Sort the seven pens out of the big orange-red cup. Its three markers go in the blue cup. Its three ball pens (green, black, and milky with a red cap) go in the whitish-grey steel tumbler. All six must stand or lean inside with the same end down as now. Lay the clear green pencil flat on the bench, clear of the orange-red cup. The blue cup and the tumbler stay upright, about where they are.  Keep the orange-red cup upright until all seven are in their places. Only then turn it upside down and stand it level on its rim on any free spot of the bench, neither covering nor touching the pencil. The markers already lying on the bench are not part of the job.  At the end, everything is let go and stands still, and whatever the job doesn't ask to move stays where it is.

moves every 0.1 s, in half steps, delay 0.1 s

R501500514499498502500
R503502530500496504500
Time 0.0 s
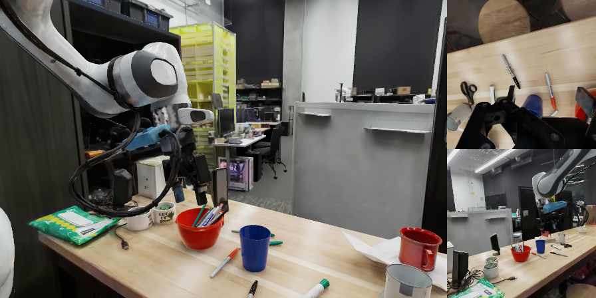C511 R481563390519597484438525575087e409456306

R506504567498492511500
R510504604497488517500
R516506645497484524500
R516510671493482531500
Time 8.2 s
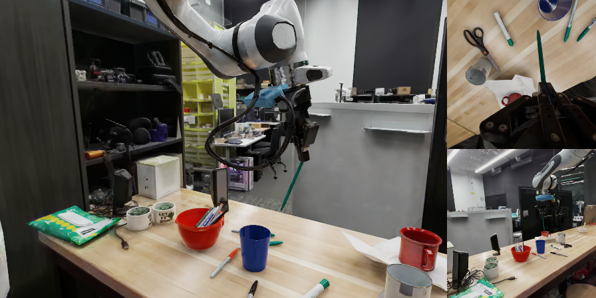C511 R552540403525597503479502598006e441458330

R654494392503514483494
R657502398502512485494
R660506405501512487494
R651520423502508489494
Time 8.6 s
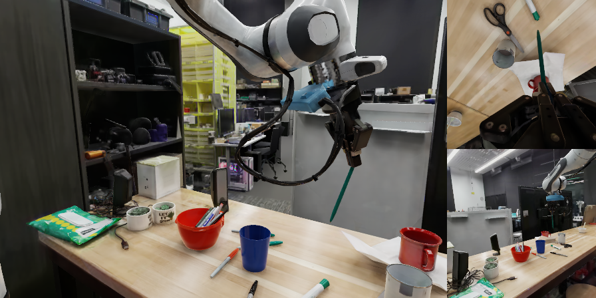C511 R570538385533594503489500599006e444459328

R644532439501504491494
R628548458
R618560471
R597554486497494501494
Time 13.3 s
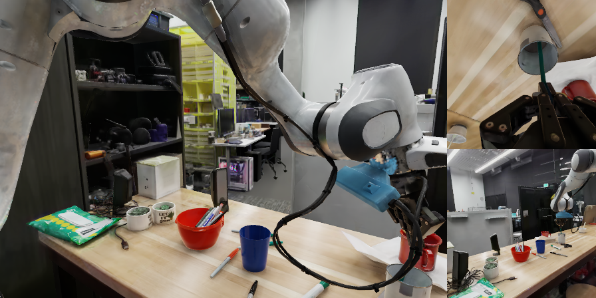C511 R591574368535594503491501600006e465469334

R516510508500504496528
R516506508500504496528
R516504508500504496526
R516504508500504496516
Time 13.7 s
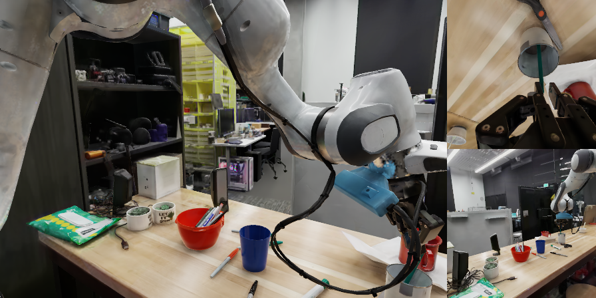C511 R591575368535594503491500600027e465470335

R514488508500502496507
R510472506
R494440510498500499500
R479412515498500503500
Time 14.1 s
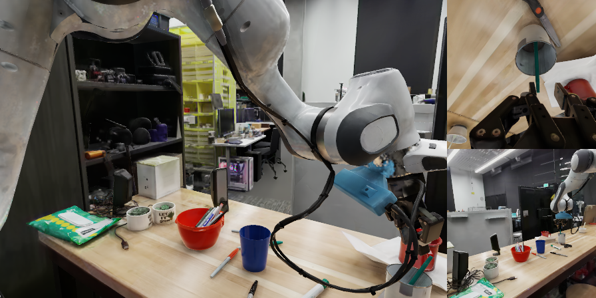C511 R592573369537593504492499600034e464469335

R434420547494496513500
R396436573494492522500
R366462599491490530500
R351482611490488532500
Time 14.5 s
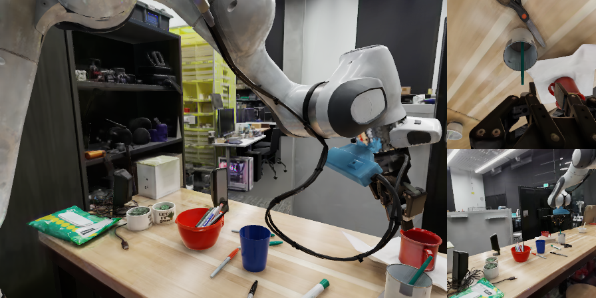C511 R585565377532595504489499599034e460466334

R347496611488488532500
R350500606488490532500
R353502601488490532500
R358502601488490532500
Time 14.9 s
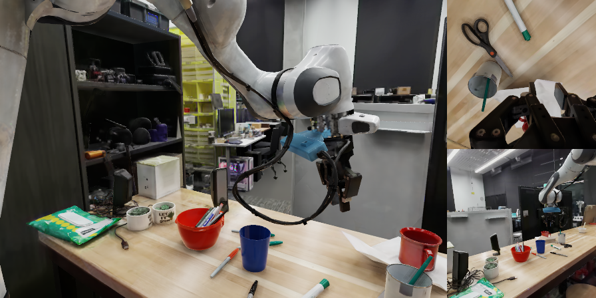C511 R560566400515599502482500598034e454464338

R359502602489490533500
R361504608491490534500
R362512613491490534495
R365520615491490534495
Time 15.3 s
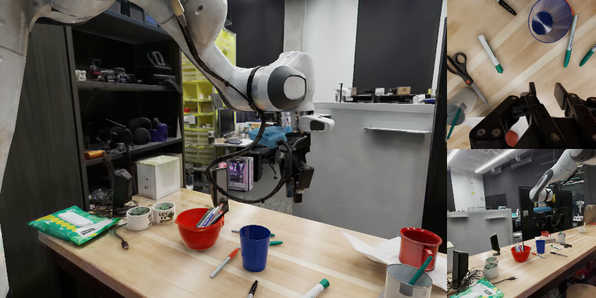C511 R540567414502600499476501597033e452465341

R369526617490490536493
R372530616490490536500
R389528606492492533500
R404524594492494528500
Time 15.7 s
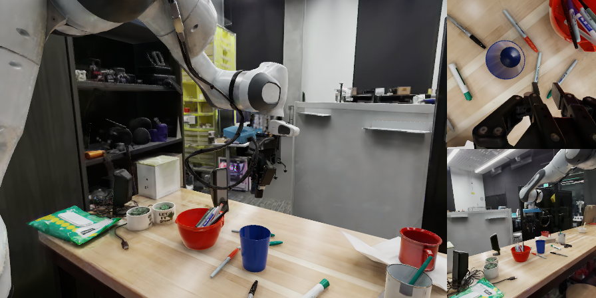C511 R519571431487599495470501595026e453468348

R432516571494496522500
R451508550494498517500
R474498528496500514500
R487492513496500511500
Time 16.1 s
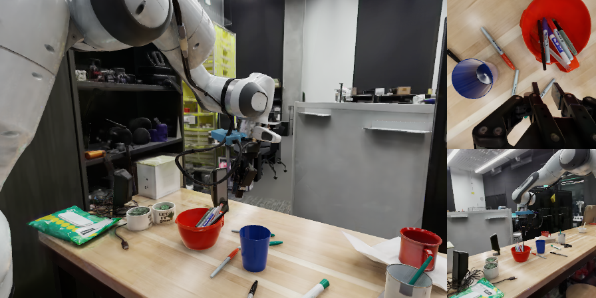C511 R508575442478597492467500594026e455473354

R494490506497500510500
R496490502498500508500
R495490501498500508500
R495490501498500508500
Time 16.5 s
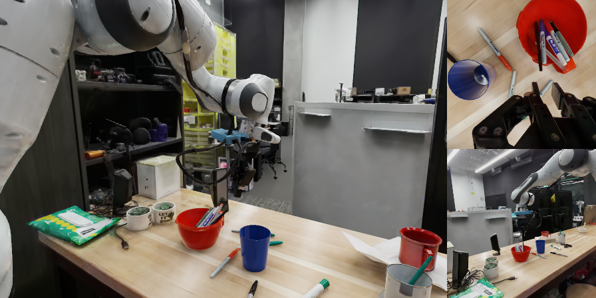C511 R507575443477597492467500594026e455474355

R497492501
R501496503
hold
hold
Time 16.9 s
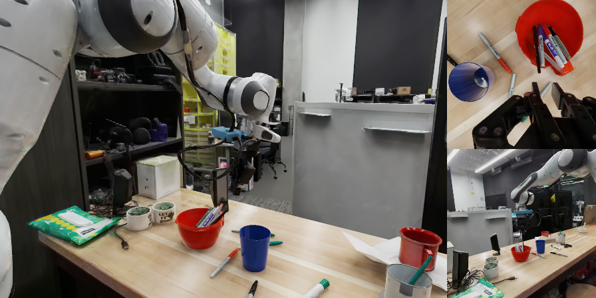C511 R507574443474596491468500595026e456474356

hold
hold
hold
hold
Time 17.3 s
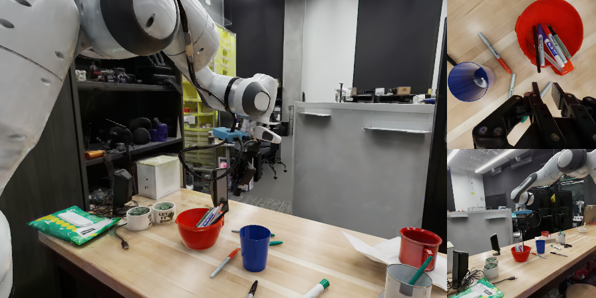C511 R507574443474596491468500595026e457475356

hold
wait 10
R495514497
R493528496
R489556496
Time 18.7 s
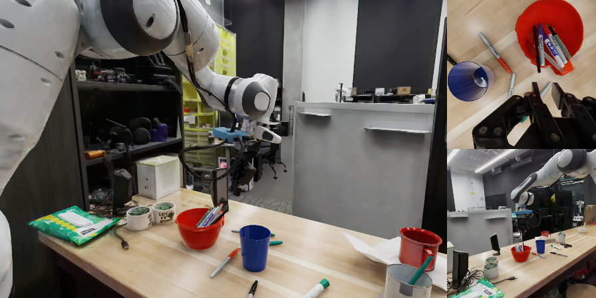C511 R507575443474596491467500594026e457475356

R484580495
R483582497
R479576499
R478560501
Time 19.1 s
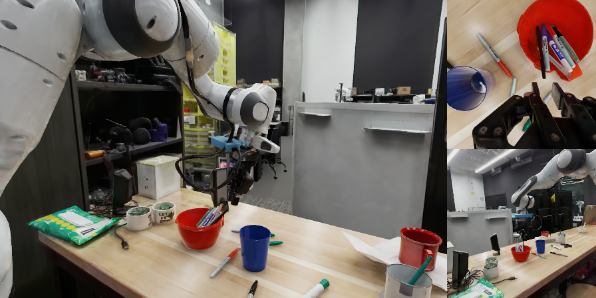C511 R505582441473596490467501594026e457475357

R476544502
R482530503
R488520504503502495500
R492514505503502495500
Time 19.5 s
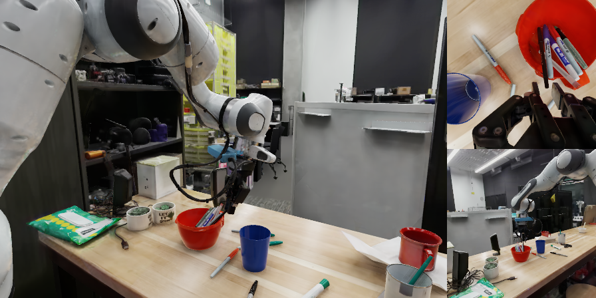C511 R503588441473596490467501594026e457476358

R495510504503502495500
R495508504
R495508504
R495506501
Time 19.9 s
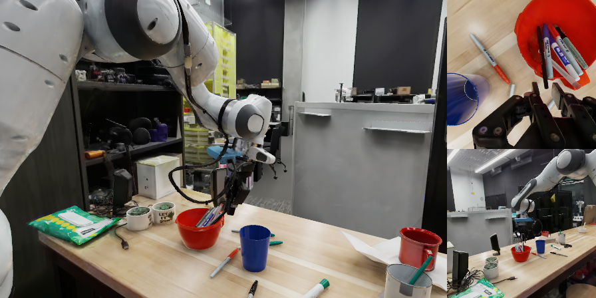C511 R503589441474596491467500594026e457476358

R496502500
R497498498499502497474
R499496497498502499474
R501496498500502500477
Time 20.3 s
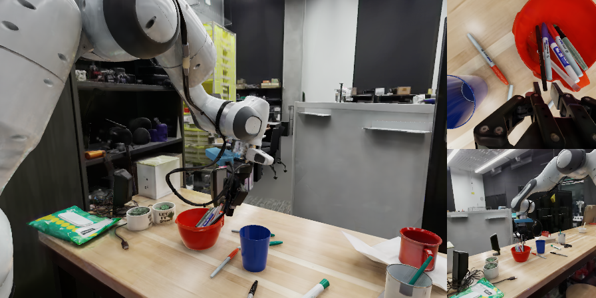C511 R502589442475596491467500595012e456475357

R501498498500500500488
R504484500500500500494
R509470501500500500494
R511442502500502496494
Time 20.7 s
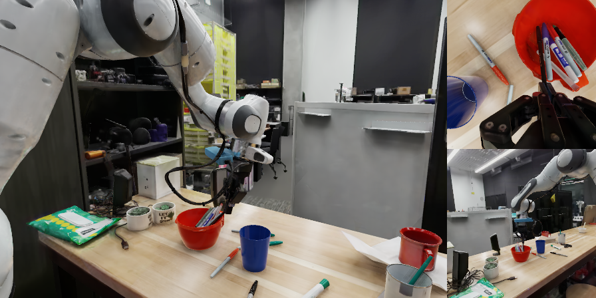C511 R502588442475597492468500595006e455474356

R510418499501504491494
R506384494500506484494
R499358486499508478494
R493344477499508474494
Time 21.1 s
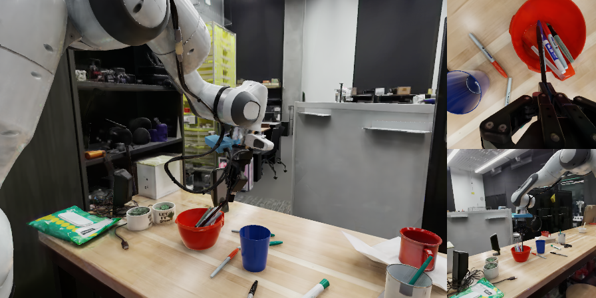C511 R504575444481598496471498596006e451470352

R489338472499508471494
R500344458500510469494
R513352447498510468494
R558390418497510470494
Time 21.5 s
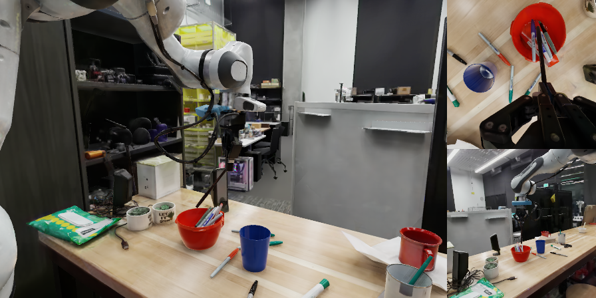C511 R503553443495600500476498597006e443463344

R597422393498510473494
R633460372497510477494
R653484366498508480494
R661496368500504481494
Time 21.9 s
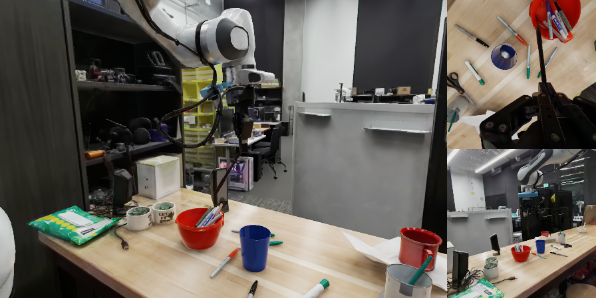C511 R519539427509600501484500599006e437458334

R661500373500502481494
R658496378500500481494
R657494379498498480494
R655490381498498480494
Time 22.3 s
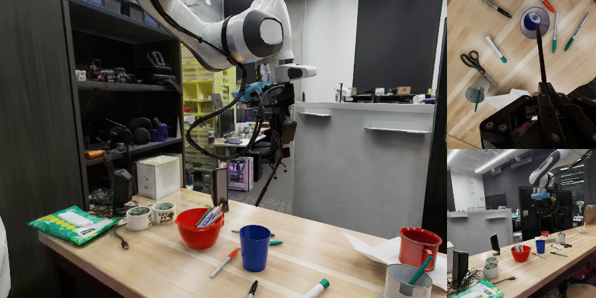C511 R542539408518598503489500599006e439458330

R657490382498498480494
R660492381498500480494
R663496384498500480494
R667502388497500482494
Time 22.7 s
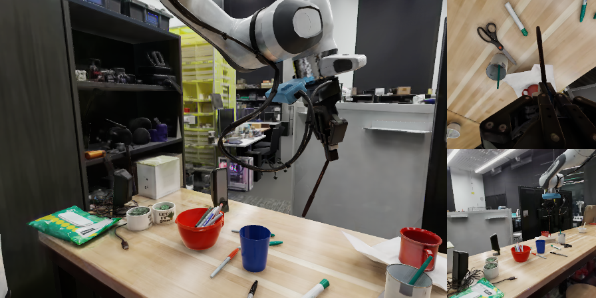C511 R563536389528596504492498600006e442458327

R669504394497498482494
R661518410497498486494
R649532426496496491494
R633548445496494495494
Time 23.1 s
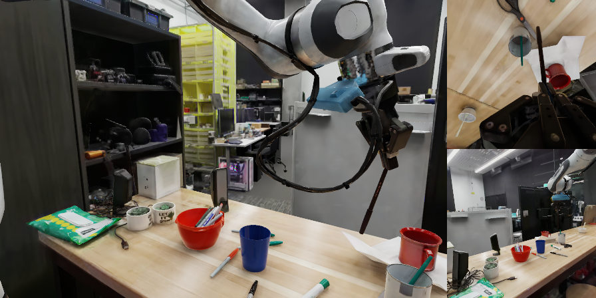C511 R582537371536593503495498600006e449460328

R624558458495494497494
R603552473497494498494
R586544482497494498494
R562528493497492498494
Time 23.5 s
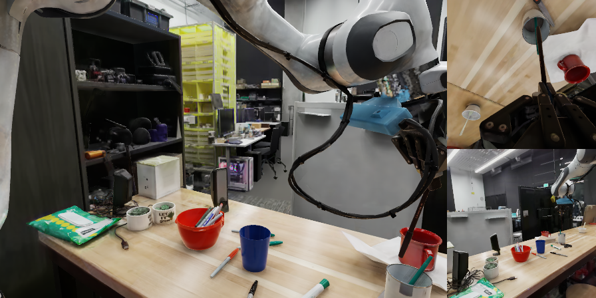C511 R593544365537593503496499600006e456463330

R547514500497492501494
R535504504497492501494
R531500507497492501494
R527502505497494501494
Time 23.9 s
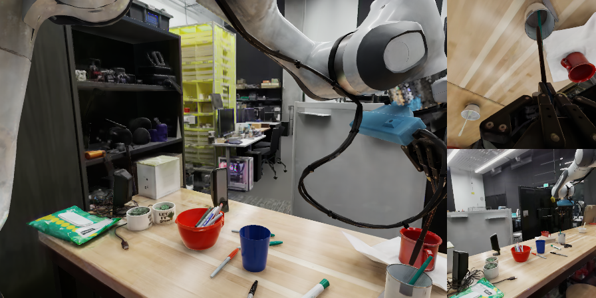C511 R597546364537593503495499600006e460465331

R526504504497494501494
R524506503497494501494
R519502500
R512496500
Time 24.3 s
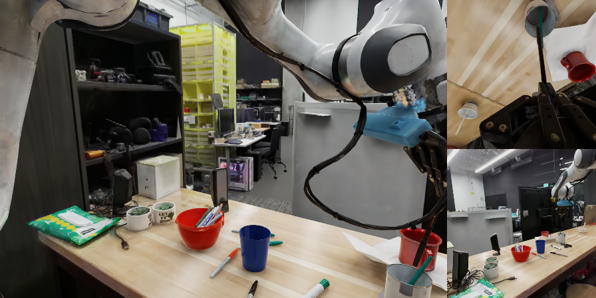C511 R599547365538593503492500600006e462467332

R504494500
R497492501
R493494500
R494498499
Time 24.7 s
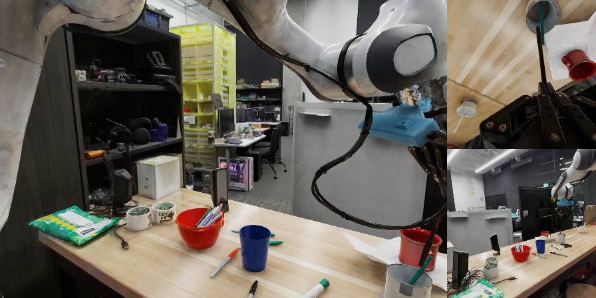C511 R601546365538593503492500600006e463468332

R494500499
R494500499
R494500499
R494500499
R494500499
R494500499
R494500499
R494500499
R494500499
R494500499
R494500499
R496498500
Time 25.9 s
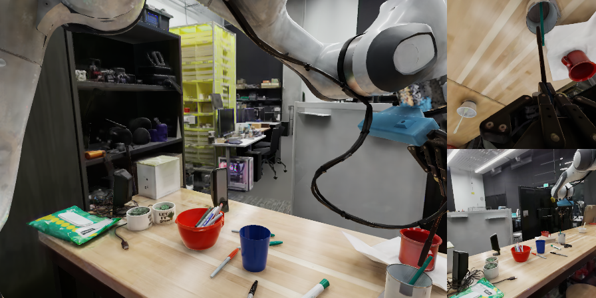C511 R600546364537593503492500600006e463467332

hold
hold
hold
hold
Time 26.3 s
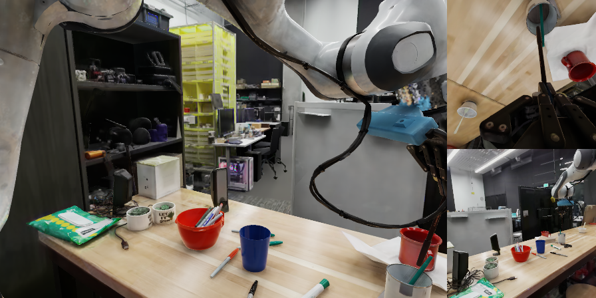C511 R600546364537593503492500600006e462467332

hold
R499516502
R496530502
R490562501
R487586502
R486598503
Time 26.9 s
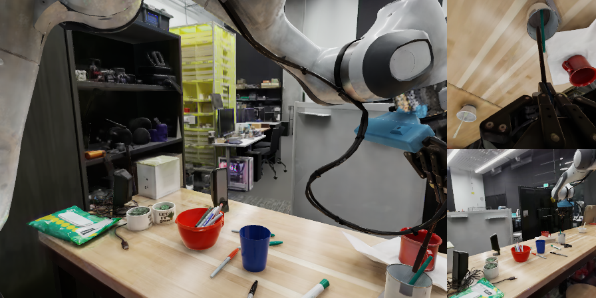C511 R597552364536593503492500600006e462467332

R488598504
R494588506
R499578506
R503562507
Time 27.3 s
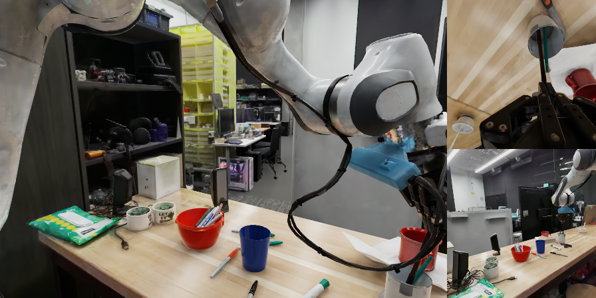C511 R594566363535594503491501600006e463468333

R505552508
R509534508502504497494
R513520510502504497494
R515510509503504495528
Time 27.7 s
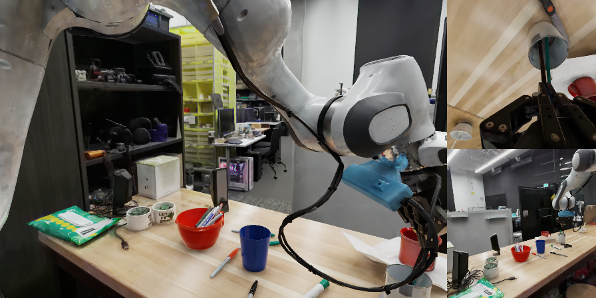C511 R592571363535594502491501600006e464468333

R517506510501502494528
R515506509501502494526
R515506509502502497516
R512490507502502497507
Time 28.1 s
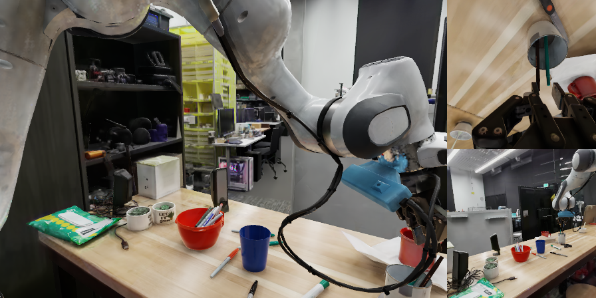C511 R593571363536593503491500600030e464469333

R509472505
R502432504
R495398504
R460394527498498508500
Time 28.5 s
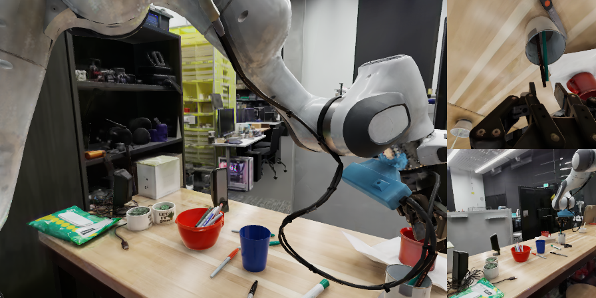C511 R594567365538592504492499600034e462468333

R426402549495496516500
R389438580492494525500
R366470602490492529500
R357494610488492532500
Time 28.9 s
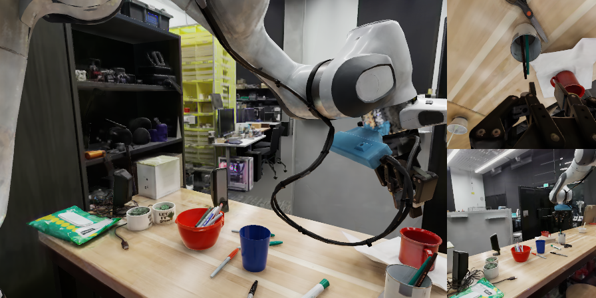C511 R582556376530595505489498599034e456464333

R354506611487490534500
R355512604487490534500
R359512602488492532500
R362512601488492532500
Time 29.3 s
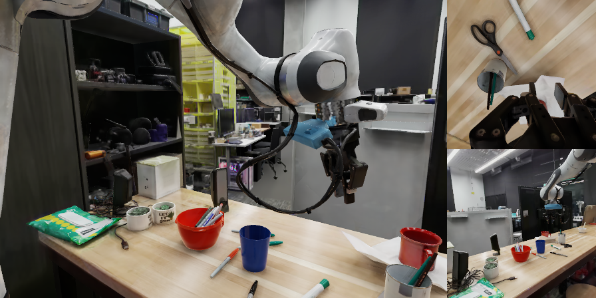C511 R563559394515599503484499599034e452463335

R364514605488492532500
R367520609489492533500
R369528613491492534500
R374538616491492534494
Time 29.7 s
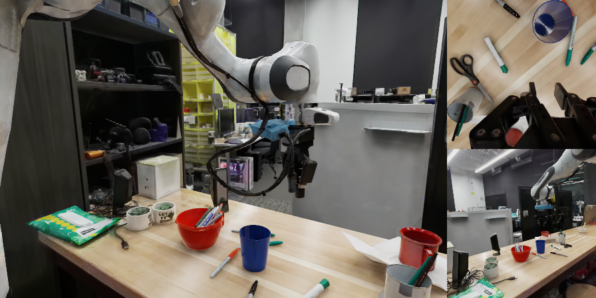C511 R538564413499600499478501598034e451464340

R377546615491494534494
R380550614489494533493
R383552614489494533500
R396546603490494529500
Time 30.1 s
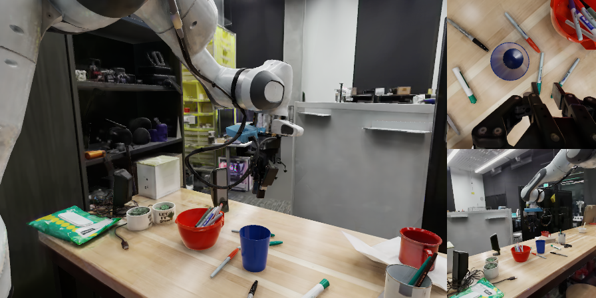C511 R520571429485599496475500597026e452467347

R412540592491494527500
R438526568492496521500
R459514548494498517500
R482502526496500511500
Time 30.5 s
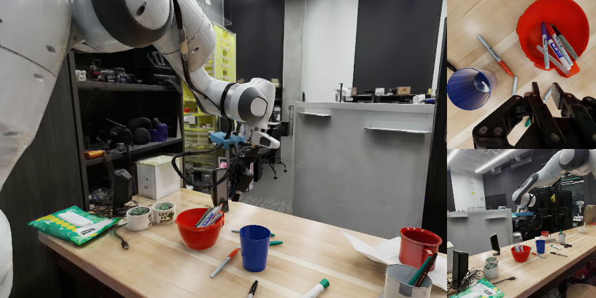C511 R504579443474596493471499596025e455473355

R496492511495500509500
R502488504496500507500
R502486501496500507500
R502486501497502505500
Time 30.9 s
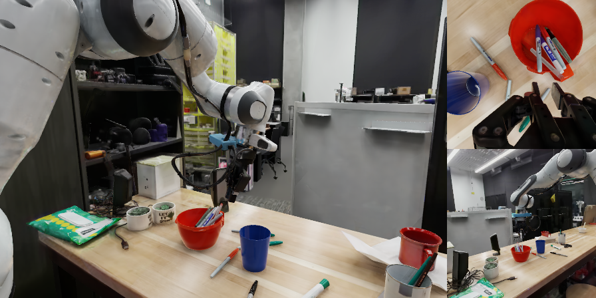C511 R504579444472596492471499596025e456475357

R500488500495502504500
R503492499
R503496499
hold
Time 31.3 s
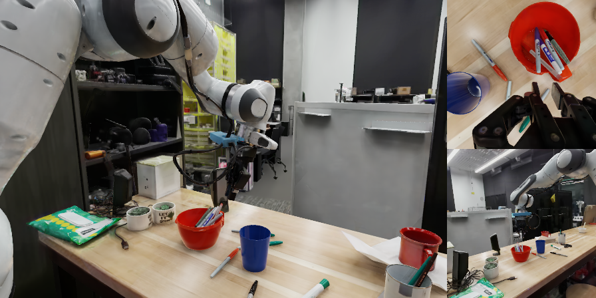C511 R503578444471595491471500596025e457476358

hold
hold
hold
hold
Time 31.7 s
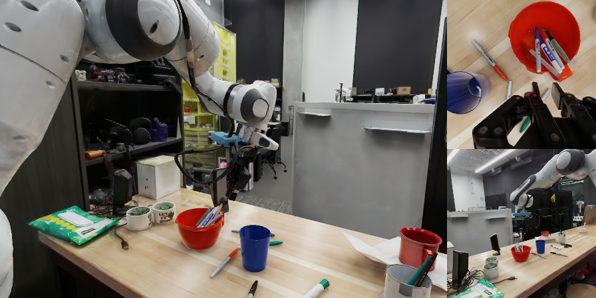C511 R504578445470595491472500596025e457476358

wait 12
R497516498502500492500
R493534496505502484500
R488556493507506476500
R482570487509506470500
R479562480507504474500
R477546477505502480500
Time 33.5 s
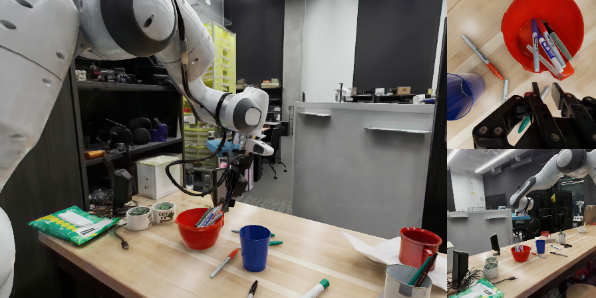C511 R503585446478597495474500597025e455475357

R479528476503502488500
R484520476502502489500
R492512481502500492500
R498508485502500492500
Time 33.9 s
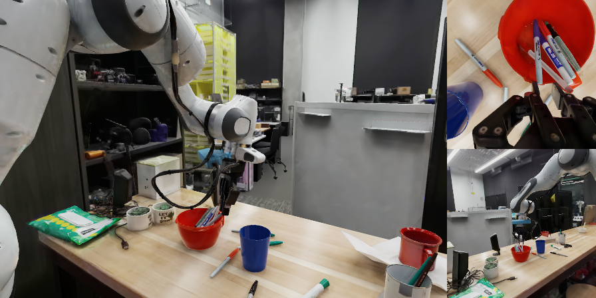C511 R499590444482598495475500597025e453473356

R502504489501500494500
R503502490501500494500
R504502493501498494500
R502504492501498494500
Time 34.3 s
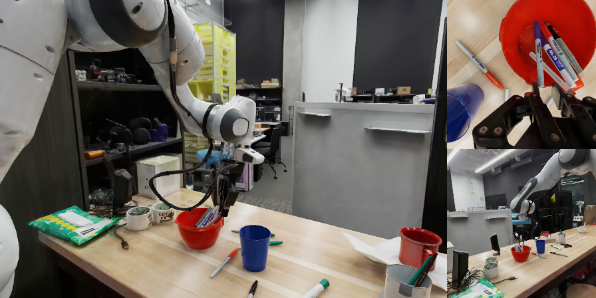C511 R498591444483598496476500597025e452472356

R502504492
R501502494
R500500496499500497474
R501498498501500498474
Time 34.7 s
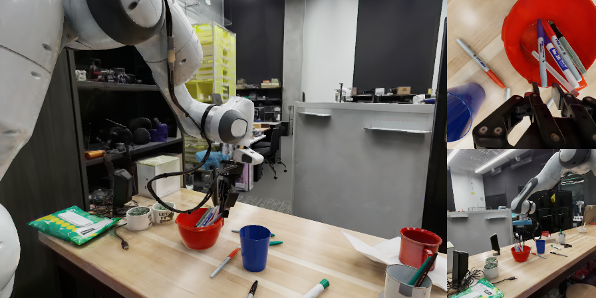C511 R499591443485599496475500597022e451471355

R502498501500500500478
R501500503500500500488
R505486503500500500493
R509472505500500500493
